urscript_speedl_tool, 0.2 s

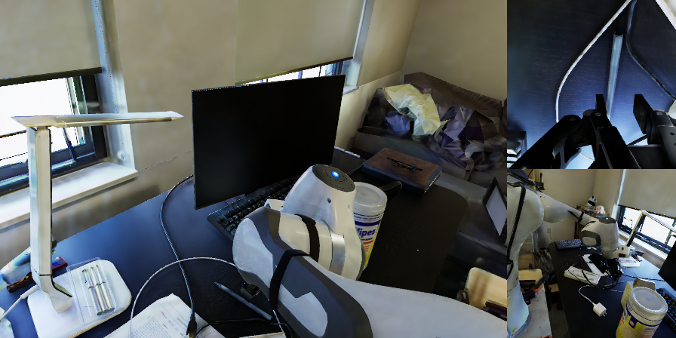R 38 559 487, -28 94 19, -57 0 -82, 33. Camera 616, 3 48 88, 100 -7 0

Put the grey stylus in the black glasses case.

speedl(in_tool([0.002, 0.003, 0.053, -0.01, -0.03, 0.01]), a=5)
rq_move(202)
